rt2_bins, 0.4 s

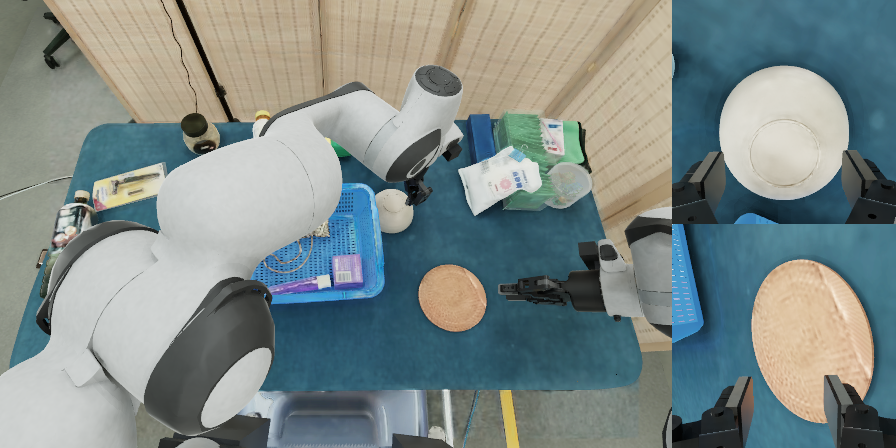R 410 -351 102, 4 75 -66, -5 -66 -75, 38. L 622 -115 117, -1 1 -100, -81 -59 0, 62. Camera 228 -14 834, 38 5 -92, 10 -99 -1

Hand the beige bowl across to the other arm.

0 132 157 142 144 128 133 135 128 128 128 128 128 128 69
